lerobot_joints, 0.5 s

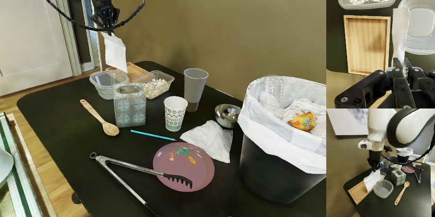R joints 32 17 3 -115 -11 142 -52, 543 350 270, 21 1 -98, -97 -8 -21, 9. Camera 119 -484 504, 56 61 -57, 76 -65 5
{"j1.pos": 31.7, "j2.pos": 17.1, "j3.pos": 2.8, "j4.pos": -114.8, "j5.pos": -11.3, "j6.pos": 141.9, "j7.pos": -52.3, "grip.pos": 10}

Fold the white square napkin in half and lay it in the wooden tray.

{"j1.pos": 32.9, "j2.pos": 22.3, "j3.pos": 2.5, "j4.pos": -106.9, "j5.pos": -12.9, "j6.pos": 141.2, "j7.pos": -49.6, "grip.pos": 0}
